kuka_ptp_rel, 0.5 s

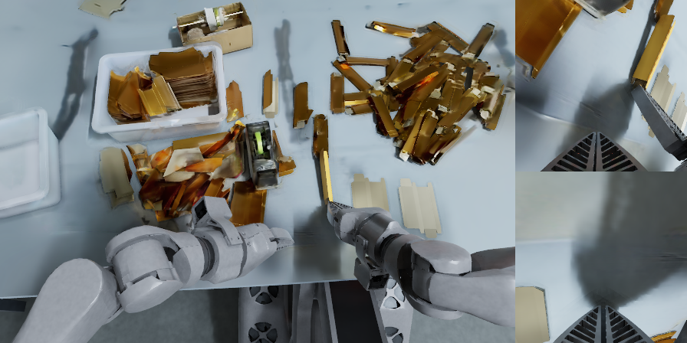R joints 2 -27 -130 -128 -58 -31 63, 457 44 21, 57 22 -79, -14 98 17, 0. L joints 119 70 -18 -126 -156 32 46, 365 152 80, 29 -58 -76, 41 -65 64, 0. Camera 204 199 748, 42 2 -91, 3 -100 -1

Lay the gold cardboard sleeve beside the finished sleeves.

R: PTP_REL {A1 2.38, A2 0.61, A3 -0.80, A4 -1.29, A5 1.87, A6 -1.07, A7 -0.26}
R: GRIP(0.0)
